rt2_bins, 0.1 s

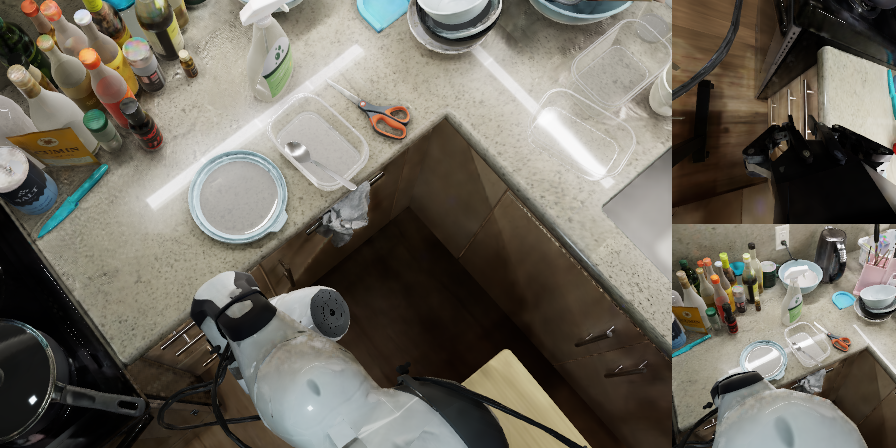R 449 30 27, 33 40 -86, 93 2 36, 32. Camera 221 -22 1258, 22 -17 -96, -62 -78 0

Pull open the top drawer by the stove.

0 129 128 123 132 114 128 147
